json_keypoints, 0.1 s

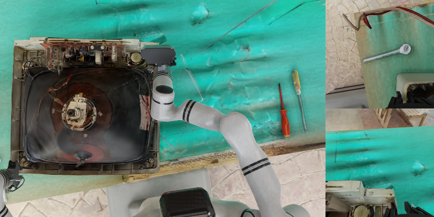R 522 -50 118, 55 -15 -82, -15 -99 8, 23. L 207 469 110, 3 -3 -100, 99 -15 4, 19. Camera 253 97 1449, 7 -9 -99, -15 -99 8
{"right": {"points": [456.1, -32.1, 216.4, 525.0, -28.6, 116.0, 518.6, -71.0, 119.3]}, "left": {"points": [202.7, 471.9, 230.1, 226.0, 465.9, 111.0, 187.6, 471.9, 109.5]}}

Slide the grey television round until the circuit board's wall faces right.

{"right": {"points": [457.0, -54.4, 214.5, 524.2, -63.0, 113.8, 516.7, -98.5, 118.4]}, "left": {"points": [231.8, 463.6, 233.2, 265.0, 455.0, 116.7, 228.7, 461.8, 111.8]}}
